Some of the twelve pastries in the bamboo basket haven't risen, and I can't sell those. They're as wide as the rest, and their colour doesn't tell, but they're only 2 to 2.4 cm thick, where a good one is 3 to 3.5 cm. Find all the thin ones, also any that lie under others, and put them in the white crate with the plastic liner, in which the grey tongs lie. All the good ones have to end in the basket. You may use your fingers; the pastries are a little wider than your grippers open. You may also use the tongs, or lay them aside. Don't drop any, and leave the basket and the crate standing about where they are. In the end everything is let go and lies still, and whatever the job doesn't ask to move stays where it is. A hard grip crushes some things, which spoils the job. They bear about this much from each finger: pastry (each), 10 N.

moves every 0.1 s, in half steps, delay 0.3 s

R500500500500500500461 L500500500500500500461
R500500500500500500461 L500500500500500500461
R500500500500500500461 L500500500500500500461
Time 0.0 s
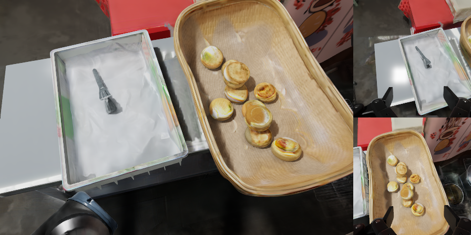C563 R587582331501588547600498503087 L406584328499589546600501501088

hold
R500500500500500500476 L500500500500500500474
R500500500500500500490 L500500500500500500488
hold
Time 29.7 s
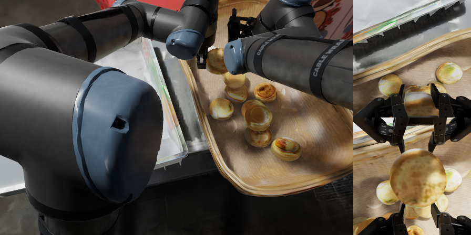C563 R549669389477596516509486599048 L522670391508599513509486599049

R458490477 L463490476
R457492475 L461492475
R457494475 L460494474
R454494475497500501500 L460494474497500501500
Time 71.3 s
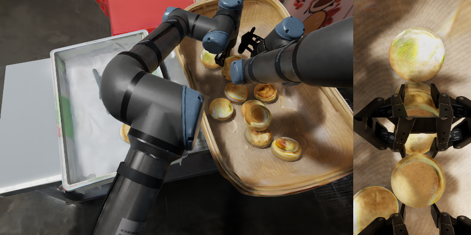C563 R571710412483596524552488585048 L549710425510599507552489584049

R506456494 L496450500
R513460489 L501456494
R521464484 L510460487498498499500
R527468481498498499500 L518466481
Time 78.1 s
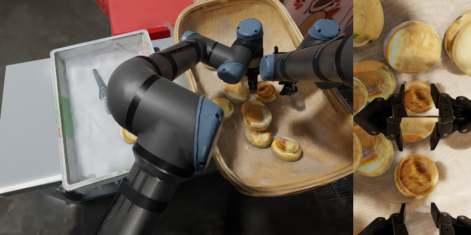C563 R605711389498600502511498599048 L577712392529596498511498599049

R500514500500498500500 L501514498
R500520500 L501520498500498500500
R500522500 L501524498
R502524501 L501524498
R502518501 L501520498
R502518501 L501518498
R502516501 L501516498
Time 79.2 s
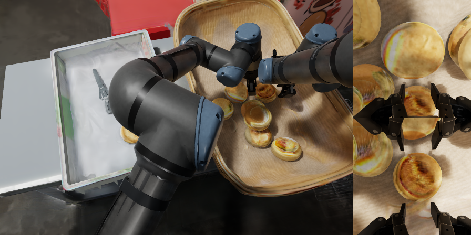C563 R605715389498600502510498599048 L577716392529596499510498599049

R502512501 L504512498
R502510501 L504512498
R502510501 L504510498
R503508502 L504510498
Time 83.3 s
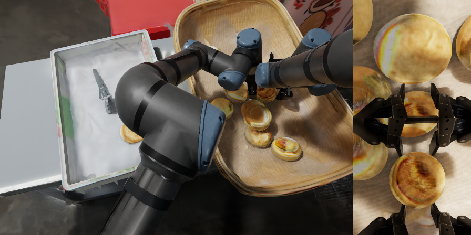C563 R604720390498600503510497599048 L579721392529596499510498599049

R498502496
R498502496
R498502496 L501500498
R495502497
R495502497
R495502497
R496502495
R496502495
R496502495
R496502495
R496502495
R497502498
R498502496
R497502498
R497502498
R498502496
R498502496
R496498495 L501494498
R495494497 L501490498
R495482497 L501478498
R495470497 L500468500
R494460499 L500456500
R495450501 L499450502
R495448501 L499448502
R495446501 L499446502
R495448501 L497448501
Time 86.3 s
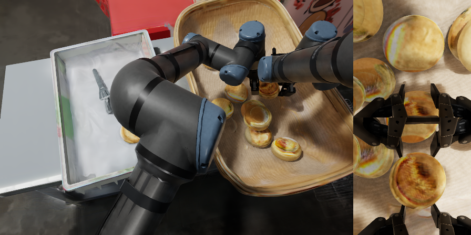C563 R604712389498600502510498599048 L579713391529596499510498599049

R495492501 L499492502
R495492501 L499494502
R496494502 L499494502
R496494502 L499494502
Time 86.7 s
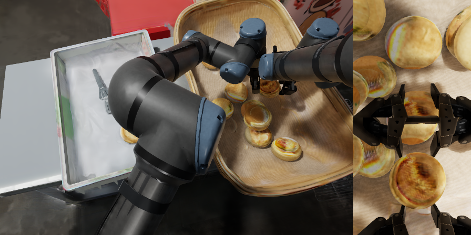C563 R604710389498600502510498599048 L579711391529596499510498599049

R496494502 L499494502
R496494502 L501494503
R496494502 L501494503
R496494502 L501496503
R496494502 L500496504
R496494502 L500496504
R496494502 L500496504
R487488499 L491488499
R477480496 L481482496
R469474493 L474474494
R464468490 L467470492
R461466491 L466466491
R459466490 L464466490
R458466489 L464466490
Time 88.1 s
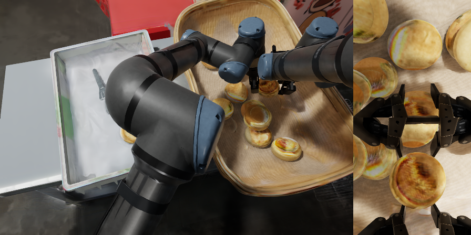C563 R602708389498600502510498599048 L577709391529596499510499599049

R461468491 L466468491
R461468491 L466468491
R461468491 L466468491
R459468490 L466466491
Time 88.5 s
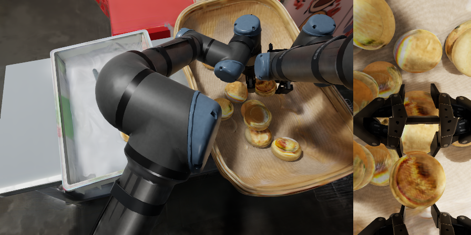C563 R597705387498600502510498599048 L573706389529596499510499599049

R460466488 L464466490
R459466487 L464464490
R459466487 L462464489
R458466489 L462464489
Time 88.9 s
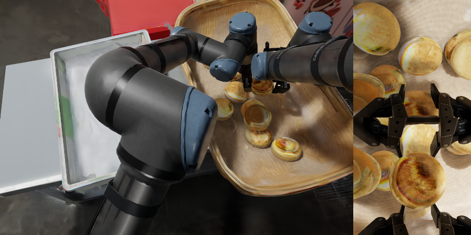C563 R593701386498600502510498599048 L568702388529596499510499599049

R462468489 L467468490
R462468489 L468468491
R462468489 L467468490
R459468490 L466468491
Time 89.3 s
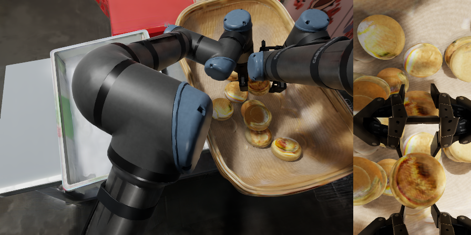C563 R589698384498600502510498599048 L564699386529596499510499599049

R459466490 L464466490
R458466489 L464466490
R458466489 L462466489
R458466489501498503500 L462466489
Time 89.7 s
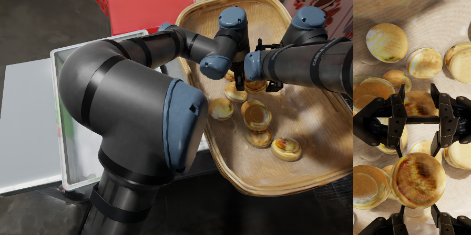C563 R585695383498600502510498599048 L560696385529596499510498599049

R462468489 L467468490
R462468489 L467468490
R462468489 L466468491
R460468488 L466468491
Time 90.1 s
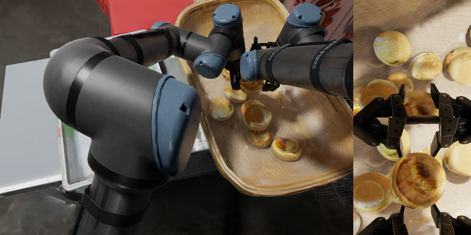C563 R580691382498600502510498599048 L555692384529596499510498599049

R460468488 L464468490
R459466487 L462466489
R459466487 L462466489
R458466489 L462466489
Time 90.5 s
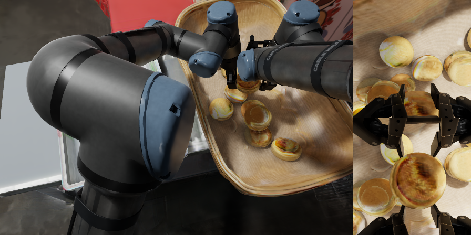C563 R576688380497600502510498600048 L551689382529596499510498599049

R462470489 L467470490499500502500
R462470489 L467470490
R460470488 L465470489
R460468488 L464468490
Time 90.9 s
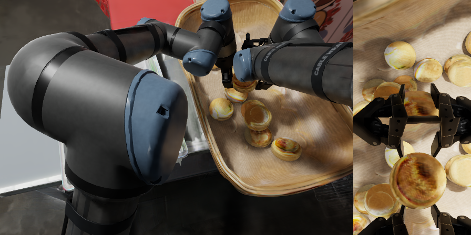C563 R572684379497600502510498600048 L547685381529596499510498599049

R459466487 L462466489
R459466487 L462466489
R459466487 L462466489
R458466489 L462466489
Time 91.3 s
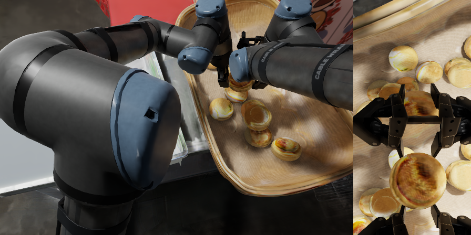C563 R567681377497600502510498600048 L543682380528596498510499599049

R462470489 L467470490
R462470489 L465470489
R460470488501500503500 L465470489
R460470488 L463470488
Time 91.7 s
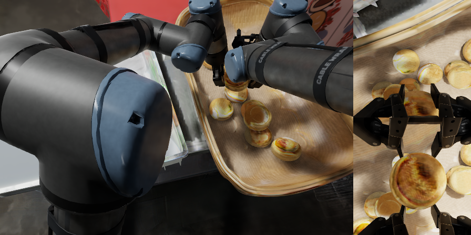C563 R563678376497600502510498600048 L539678378528596498510499599049

R459468487 L463470488
R459468487 L460468488502500501500
R457468486 L460468488
R457468486 L460468488
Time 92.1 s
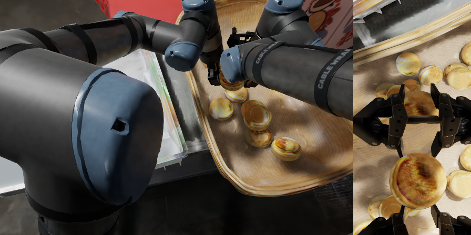C563 R559674375497600502510498600048 L534675377528596498510499599049

R460470488 L465472489
R459474487 L462476489
R458476489 L460478488
R454478487 L459480487499500502500
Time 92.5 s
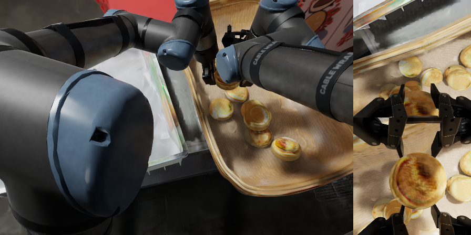C563 R555672373496600502510498600048 L530672376528596499510498599049

R453480486499500502500 L457482486
R452480488 L454482487
R450482487 L454484487
R450480487 L453484486
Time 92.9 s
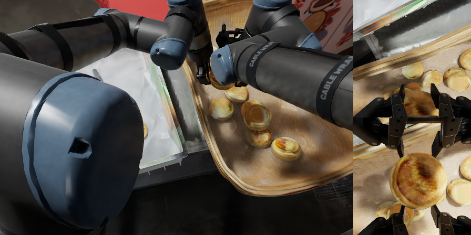C563 R550669372496600502510499600048 L525669374527596499510498599049

R450484487 L453486486
R448486486501500503500 L453490486
R448490486 L451492485
R448492486 L451494485
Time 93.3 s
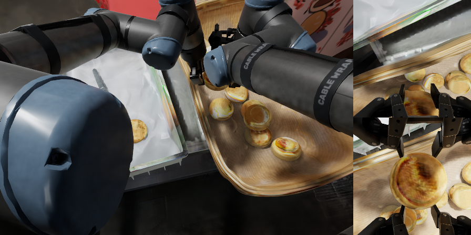C563 R544667370496600501510499600048 L520667372527596498510499599049

R449494484 L452496483
R449494484 L454496484499500502500
R448494486 L453496486
R454494487 L457496486
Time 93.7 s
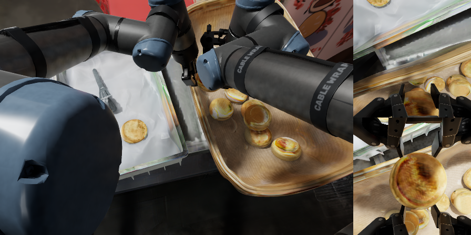C563 R539666368496600501510499600048 L514666370527596498510499599049

R453496486501500503500 L457498486
R453496486 L457498486
R451496485 L455498485
R450496487 L453498486
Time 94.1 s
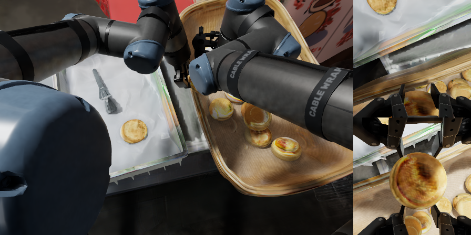C563 R533666366495600501510500600048 L508666368526597498510499599049

R448496486 L453498486
R448496486 L451498485
R448496486501500503500 L451498485
R454496487 L457498486
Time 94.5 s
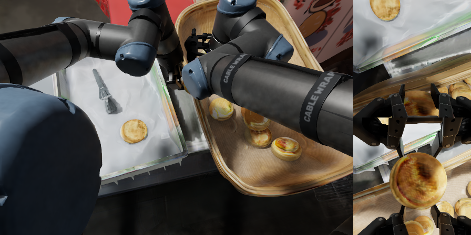C563 R529666365495600501510500600048 L504666367526597498510499599049

R454498487 L457498486499500502500
R453498486 L457500486
R450500487 L455500485
R448500486 L453500486
